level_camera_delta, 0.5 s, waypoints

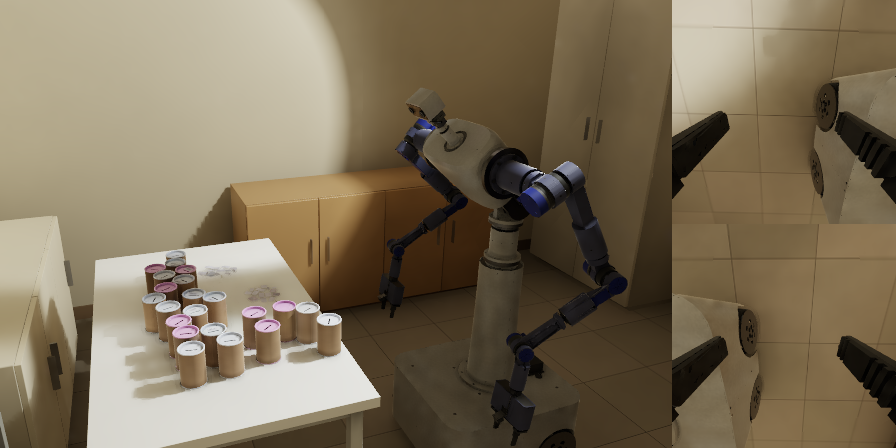R 229 1264 2340, -14 99 -6, -35 1 94, 82. L 537 1269 1538, -14 99 -6, -36 1 93, 82. Base. Camera 949, 0 34 94, 100 0 0

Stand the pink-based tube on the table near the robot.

R500500500 L500500500 B520486499
